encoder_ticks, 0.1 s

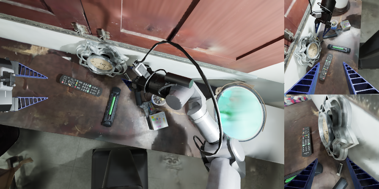R joints -41 -42 33 -92 -74 47 -113, 496 -40 158, 43 71 -56, 82 -57 -9, 70. L joints -78 94 -53 -92 -40 -77 -21, 382 206 406, 8 -70 -71, -100 -2 -9, 55. Camera 303 2 871, 13 -15 -98, -2 -99 15
1576,1568,2419,1001,1203,2580,767,70,1161,3118,1445,1003,1594,1167,1804,55

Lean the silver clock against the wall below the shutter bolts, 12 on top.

1624,1550,2389,914,1243,2592,811,70,1161,3118,1445,1003,1594,1167,1804,56
